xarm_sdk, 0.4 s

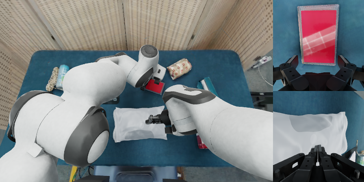R 366 -57 61, -5 68 -73, -4 73 68, 1. L 613 -41 27, 8 -2 -100, -94 33 -8, 85. Camera 199 -6 854, 39 2 -92, 4 -100 -1
right.set_servo_cartesian([366.3, -56.6, 60.8, 137.0, -0.3, -176.4])
right.set_gripper_position(14)
left.set_servo_cartesian([613.0, -41.3, 27.1, -175.3, 0.7, -109.3])
left.set_gripper_position(850)

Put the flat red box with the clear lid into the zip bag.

right.set_servo_cartesian([366.0, -56.7, 60.8, 137.0, -0.4, -176.5])
right.set_gripper_position(3)
left.set_servo_cartesian([614.5, -42.1, 27.4, -174.5, 0.3, -109.3])
